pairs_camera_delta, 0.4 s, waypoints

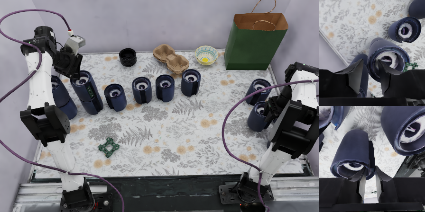R 437 47 937, 6 62 78, 4 78 -63, 18. L -347 -131 960, 29 6 96, 86 43 -28, 35. Camera 952, -3 -54 -84

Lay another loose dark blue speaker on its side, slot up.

R: position x=-2 y=-13 z=-11 rotation rx=+3.0 ry=-0.7 rz=+0.2 grip=-18 | L: position x=+0 y=+1 z=+3 rotation rx=+0.0 ry=+0.2 rz=+0.1 grip=+1
